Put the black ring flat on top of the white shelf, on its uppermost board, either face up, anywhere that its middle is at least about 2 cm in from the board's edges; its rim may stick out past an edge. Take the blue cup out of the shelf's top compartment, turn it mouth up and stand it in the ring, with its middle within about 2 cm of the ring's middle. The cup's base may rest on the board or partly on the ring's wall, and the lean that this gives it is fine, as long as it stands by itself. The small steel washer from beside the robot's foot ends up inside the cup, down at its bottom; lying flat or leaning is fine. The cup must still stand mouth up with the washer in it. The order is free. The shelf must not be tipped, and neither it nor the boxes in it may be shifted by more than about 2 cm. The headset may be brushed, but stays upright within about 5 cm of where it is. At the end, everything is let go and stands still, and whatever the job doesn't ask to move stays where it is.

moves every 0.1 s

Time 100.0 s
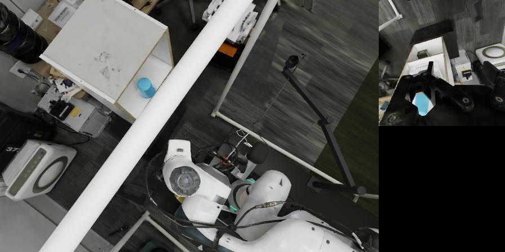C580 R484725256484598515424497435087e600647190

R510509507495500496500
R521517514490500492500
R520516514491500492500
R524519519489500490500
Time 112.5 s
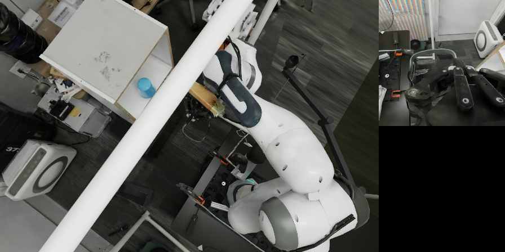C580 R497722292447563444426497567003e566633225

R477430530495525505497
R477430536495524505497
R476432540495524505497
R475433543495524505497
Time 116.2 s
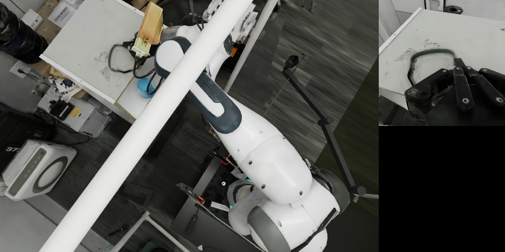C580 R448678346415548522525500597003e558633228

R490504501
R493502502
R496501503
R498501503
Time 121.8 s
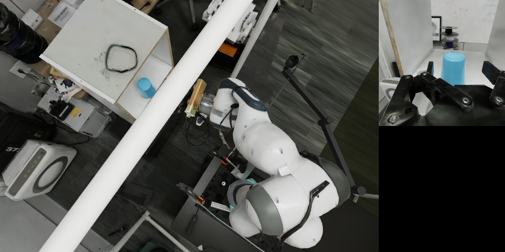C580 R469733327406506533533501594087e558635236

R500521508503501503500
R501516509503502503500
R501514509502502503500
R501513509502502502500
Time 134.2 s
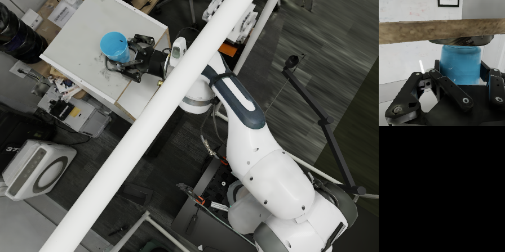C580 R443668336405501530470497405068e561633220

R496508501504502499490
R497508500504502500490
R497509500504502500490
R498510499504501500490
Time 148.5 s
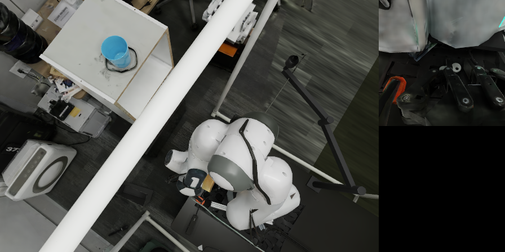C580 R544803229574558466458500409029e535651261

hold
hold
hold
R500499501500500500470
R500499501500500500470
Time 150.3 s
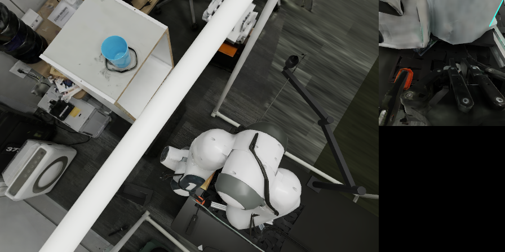C580 R536795234570564466456500410012e539643250

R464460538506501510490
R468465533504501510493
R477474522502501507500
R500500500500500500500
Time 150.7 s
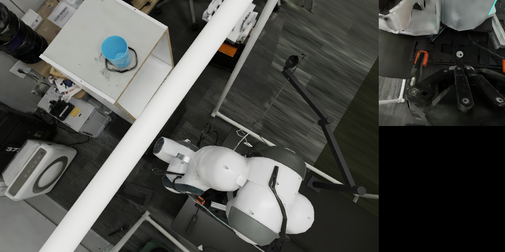C580 R527786244563572472456503410000e544637236

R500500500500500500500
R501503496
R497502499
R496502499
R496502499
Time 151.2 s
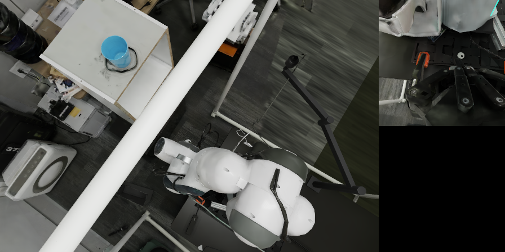C580 R528786244563572472456504410000e544637235

R502511491497502499529
R507520482495504497529
R513528475494505495527
R514532473493506495517
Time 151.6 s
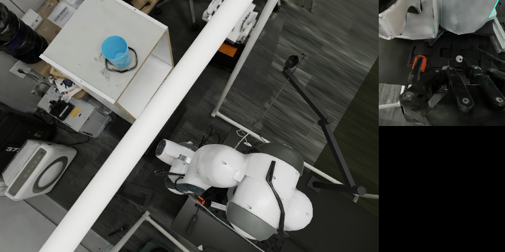C580 R530789241565570470455503411021e543638238

R512530475493506495508
R509527479494505496500
R506524483495504497500
R504521487496503498500
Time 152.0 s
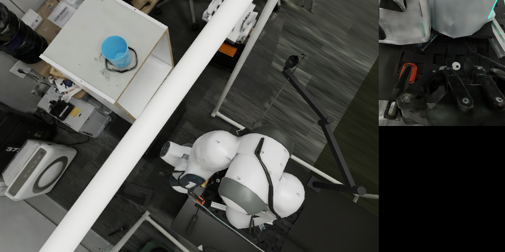C580 R535796235566566464452501412029e540643250

R502518490497502499500
R500514493
R499512494
R499512496
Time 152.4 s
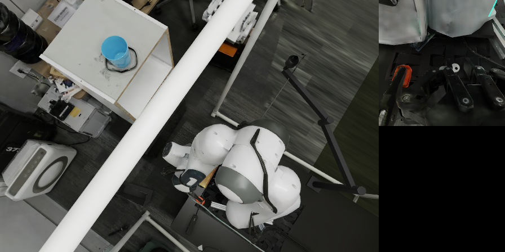C580 R536800233566565462451499413029e539646255

R500513496
R500513496
R499512496
R499510496
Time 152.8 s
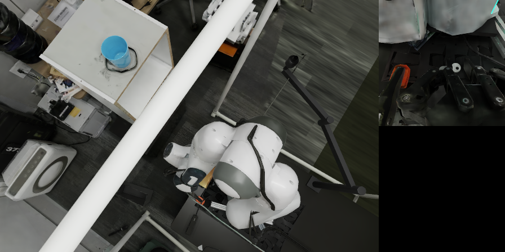C580 R537802233566565462451499413029e538647257

R498508497
R498506498
R497505499
R497505499
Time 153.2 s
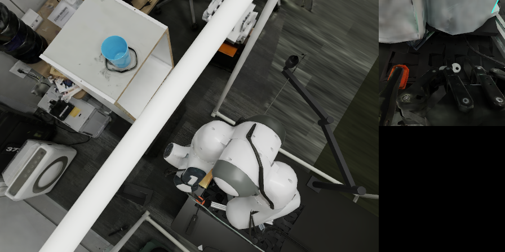C580 R537802232566565462451499413029e537648258

R497504499
R498503499
R499502499
hold
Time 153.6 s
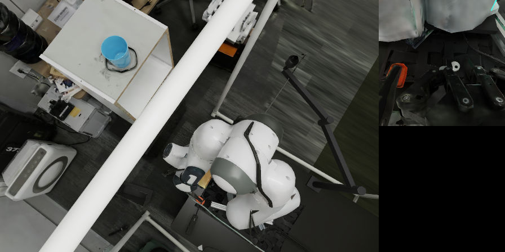C580 R536803232566564461450499413029e537649259

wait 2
R502501500
R504501500
R504501500
R504501500
R504501500
R504501500
R504501500
R504501500
R504501500
R504501500
R504501500
R504501500
R504501500
R504501500
R504501500
R503498500
R501495499
R501495499
R501495499
R501495499
R501495499
R501495499
R501495499
R501495499
R501495499
R501495499
R501495499
R501495499
R501495499
R501495499
R501491499
R500486500
R501486500
R502487500
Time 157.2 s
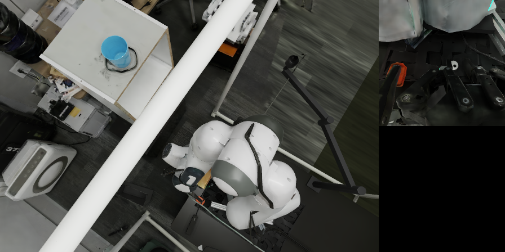C580 R535802232566565461450500414029e537648258

R504489500
R505491499
R506491499
R505492499
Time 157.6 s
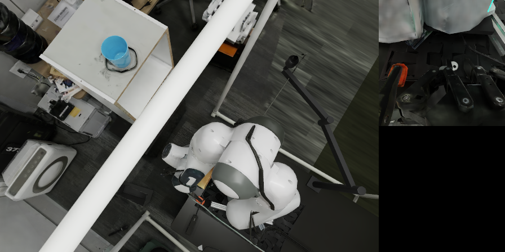C580 R535801232566565462450500413029e537647257

R504493500
R503495501
R502497501
hold
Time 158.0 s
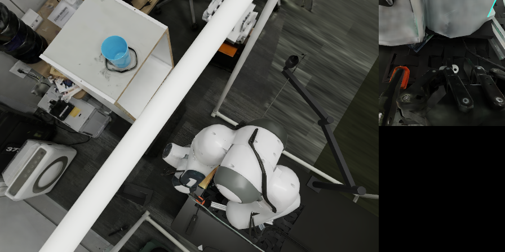C580 R536800232566564462450499413029e538646255

hold
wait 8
R501504499
R503506499
R504506499
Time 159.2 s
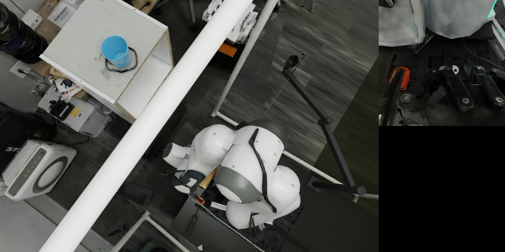C580 R537800232566564461450499413029e538646255

R503509500
R503512501
R502513502
R501514503
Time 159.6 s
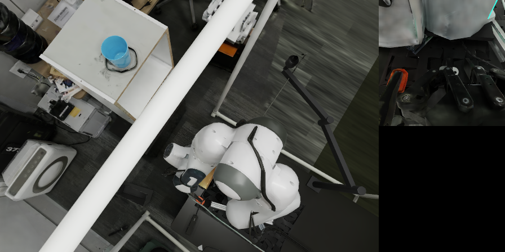C580 R538801231566563460450498413029e538647257

R500513503
R499513504
R498511505
R498510505503500500500
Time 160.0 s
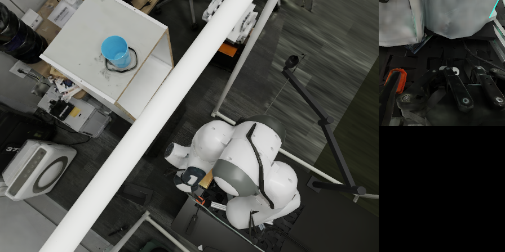C580 R538802231566563459450497413029e538648258

R498509505503500500500
R498508504503500500500
R498508504503500500500
R498508505503500500500
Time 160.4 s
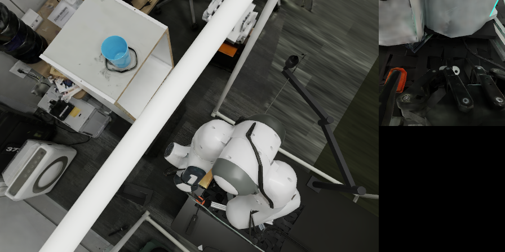C580 R538802231566563460450497414029e537648259

R499507503
R499505502
R499503500
R499502500
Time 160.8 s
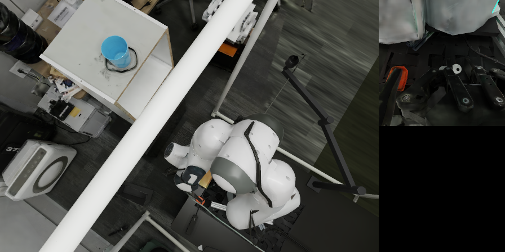C580 R538803232566564461450498413029e537649259

R499502500
R499502500
R499502500
R499502500
R499502500
R499502500
R499502500
R499502500
R499502500501500500470
R499502500501500500470
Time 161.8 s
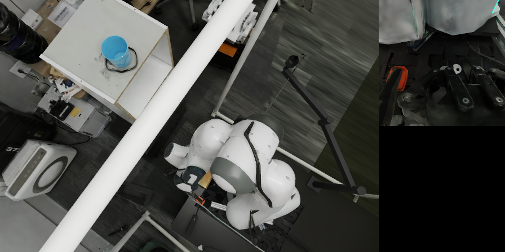C580 R538803232567564461450499413022e537649259

R499503500501500500473
R499500500501501501482
R499500500501501501482
R499500500501501501482
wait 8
R494487504
R489474507
R476461520503501505490
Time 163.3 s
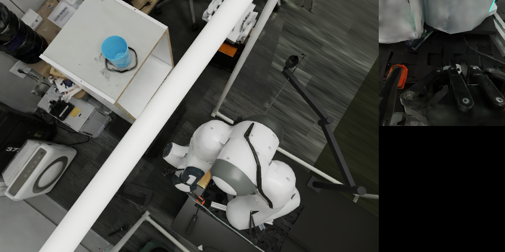C580 R535802232566564461449499414018e537647257

R467450531505500509490
R462445542507500512490
R462443547509500513490
R462444548509500514490
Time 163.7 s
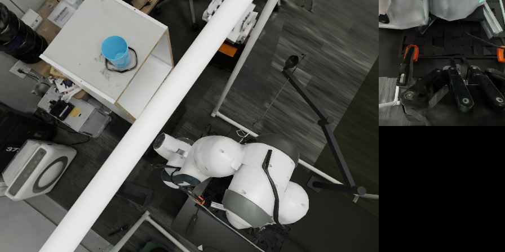C580 R521790244557574465447500415018e542639242

R462445546509500514490
R463445544508500514490
R464445542507500514490
R466443540507500514490
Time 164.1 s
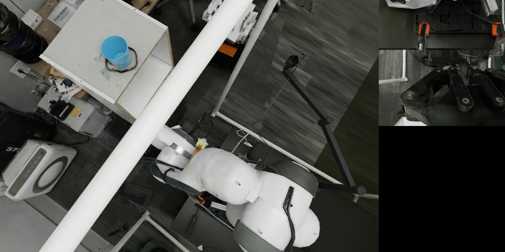C580 R507776258544586473447501415018e548635227

R468441539507501514490
R471438537507501514490
R473436536507501514490
R476433533507501514490
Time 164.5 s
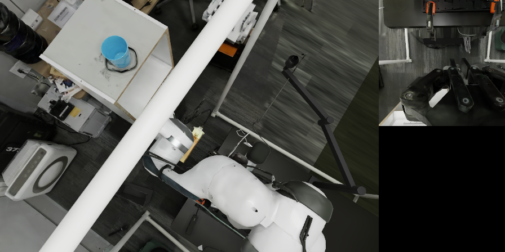C580 R496760272531593482445502417018e552634217

R477431531507501514490
R480429528507501513490
R482428526507500513490
R485427524507500513490
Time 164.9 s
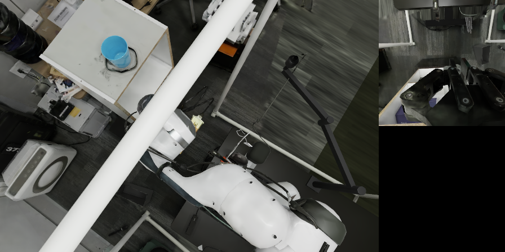C580 R488741283517598491442503419018e556634208

R486427522507500513490
R488426520507500513490
R488426519506500513490
R488426518506499513490
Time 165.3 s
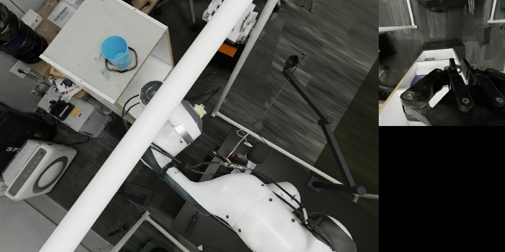C580 R484719293504600501439503421018e559634202

R487427518506499513490
R486427518506499513490
R485428518506499513490
R485428519507499513490
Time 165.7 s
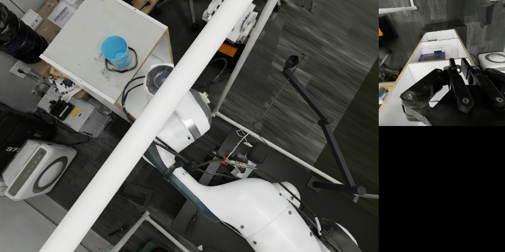C580 R480698302491599511436502423018e561635200

R485428519507499512490
R483429520506498512490
R481430522506498512490
R475433526505498510490
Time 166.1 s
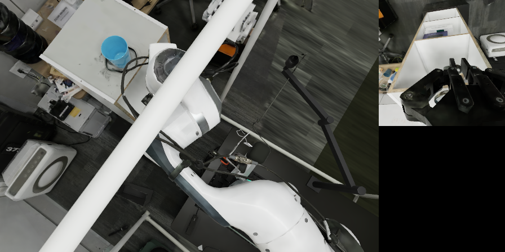C580 R476679309480596520434502425018e562635201

R470437530503498509490
R461445536501498506490
R455452541498499503490
R455465541496499499490
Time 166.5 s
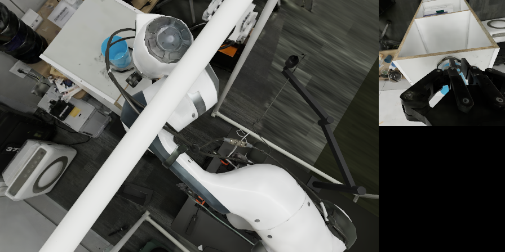C580 R467660320472593525434501425018e558633213

R456476537495498497490
R462483531495498496490
R468485524495498497490
R477486515496498498490
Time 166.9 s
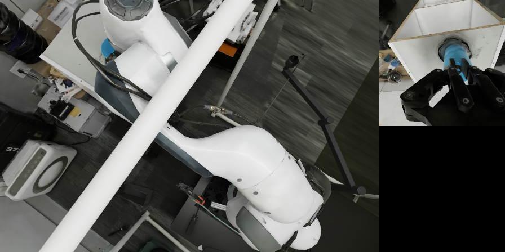C580 R457657329475594523433501425017e551635230

R481485509496498499490
R484486506497498499490
R486487503498498499490
R487488502498497499490
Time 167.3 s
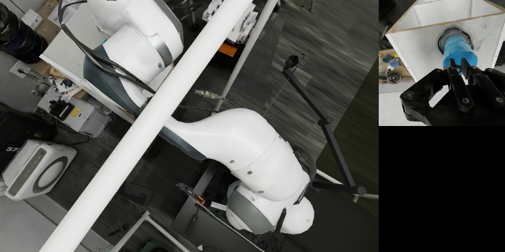C580 R453656333477595521433500426017e546638240

R489489501498497499490
R490490501498497499490
R490490501498498499490
R491491500498498499490
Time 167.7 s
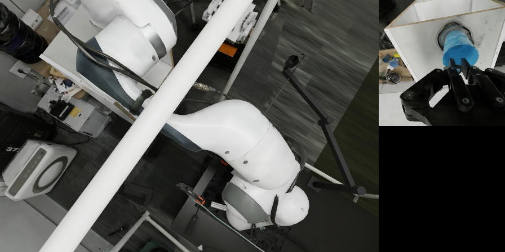C580 R450655335478595520433500425017e543640245

R493491498498498499490
R495492497498497500490
R497492495499497500490
R499492494
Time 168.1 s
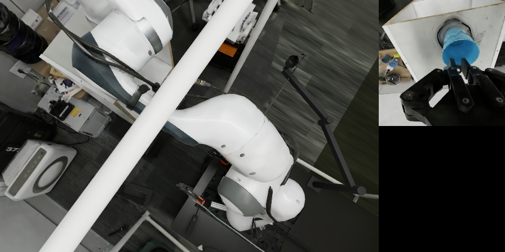C580 R449654336478596519433500426017e541642248

R500492493
R500493492
R500494494
R500497497
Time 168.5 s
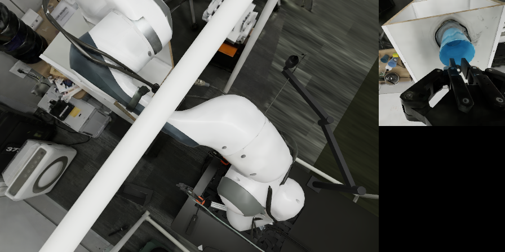C580 R448653334478596519434499425017e541642248

hold
hold
R501501501
hold
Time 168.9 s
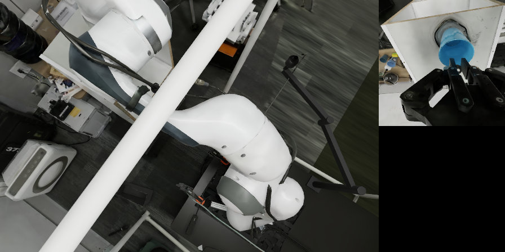C580 R448653334478596518435499424017e540642249

hold
hold
hold
hold
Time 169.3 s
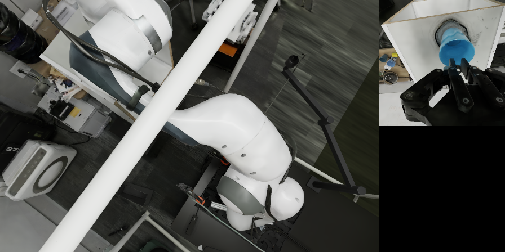C580 R448653335478596518435499424017e540642249

hold
R499511499497500497490
R496522499494500493490
R493530501493500492490
R487532504494501494490
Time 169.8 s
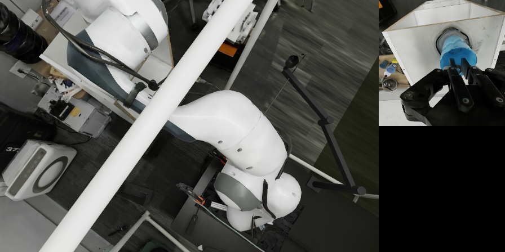C580 R450657334484598514436500423017e539644251

R486525504496501496490
R488520503498502498490
R491515500
R492512499
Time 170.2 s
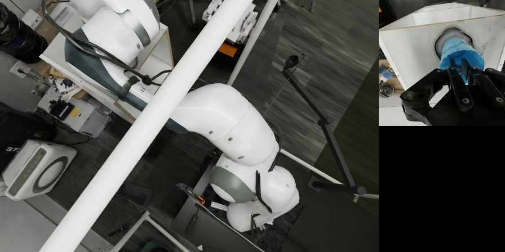C580 R448665335487599510437500422017e536647255

R493509499
R493509499
R493510500501503501490
R493511500501503501490
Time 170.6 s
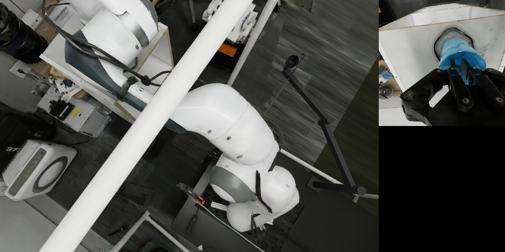C580 R447667335488599510437500422017e536647255

R494512500501503501490
R495512500501503501490
R496509500501503501490
R498506499501503502490
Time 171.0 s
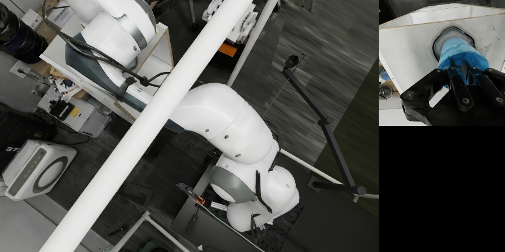C580 R446670336488599510437500422017e536647255

R499503499501503502490
R499501498501503502490
R499501497501503502490
R498501497501503502490
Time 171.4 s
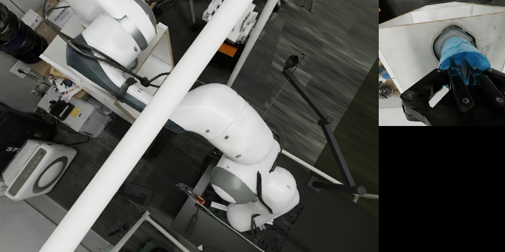C580 R445670336487599511437500423017e536646254

R500502497500503501490
R501503498
R501503499
R500502500
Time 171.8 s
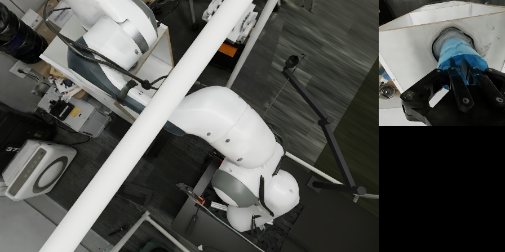C580 R446670335487599511435500424017e537645253

hold
hold
hold
hold
R498499500500500500514
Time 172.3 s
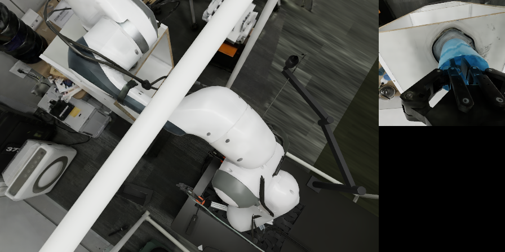C580 R446671335487599511435500424017e537645253

R498499500500500500505
R498499500500500500505
hold
hold
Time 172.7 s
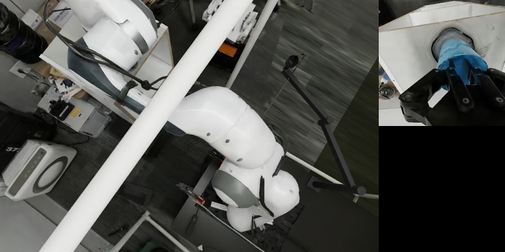C580 R446670335487599511435500424022e537645252

hold
hold
hold
hold
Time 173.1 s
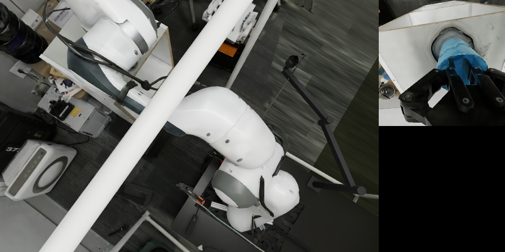C580 R446670335487598511435500424022e537645252

hold
hold
R501489500501500501500
R503475498503500503500
R506463496504500504500
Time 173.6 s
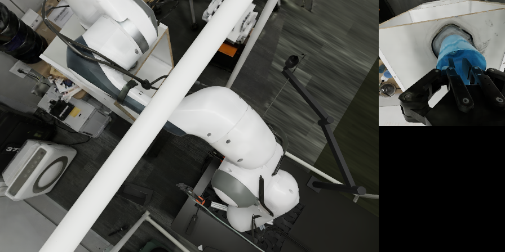C580 R445667336485598513435500424022e537645253

R508456494504499505500
R517457499504501504530
R523460505504503504530
R531473516503505503527
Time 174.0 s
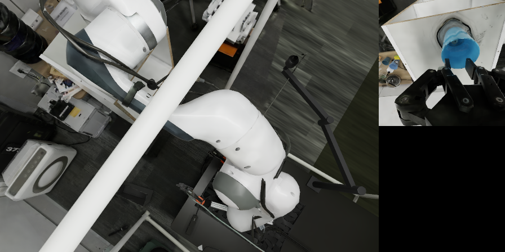C580 R449654337480596519432501426039e538644252

R536485523501506502517
R539494528500507501508
R529499520499504501500
R529499519500504501500
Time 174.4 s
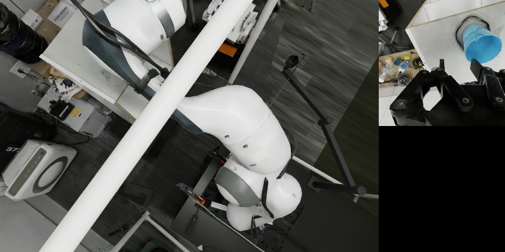C580 R458652346481596522426500432052e540644253

R529498521500504501500
R534497526501505501500
R526497520501504501500
R526497521501504502500
